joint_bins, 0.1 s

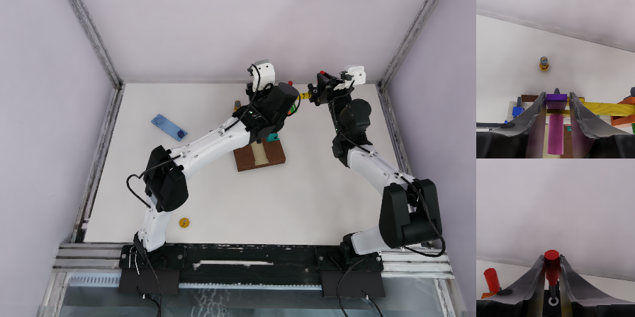R joints 11 83 51 48 -1 3, 460 -209 346, 94 20 27, 22 -97 -4, 13. L joints -52 117 111 -26 -60 -33, 430 -16 295, 94 21 -26, 24 -97 9, 20. Camera -185 27 990, 49 1 -87, 1 -100 -1

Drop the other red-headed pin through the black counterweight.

128 128 128 128 128 128 0 128 128 128 128 128 128 0
